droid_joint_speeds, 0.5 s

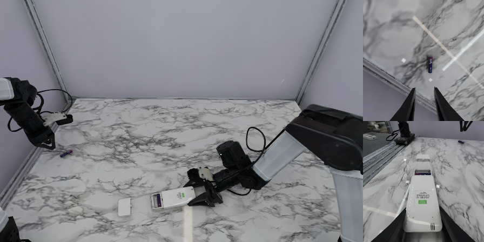R joints 44 120 45 32 -50 -36, 208 -26 12, -18 88 -45, 98 20 0, 54. L joints 15 112 82 -57 8 62, 370 468 67, 10 -13 -99, -74 -68 1, 32. Camera -166 2 638, 76 0 -65, 1 -100 1

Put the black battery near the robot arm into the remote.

[0.00, 0.00, 0.00, 0.00, 0.00, 0.00, 0.86, 0.02, -0.03, -0.32, 0.38, 0.21, 0.04, 0.67]
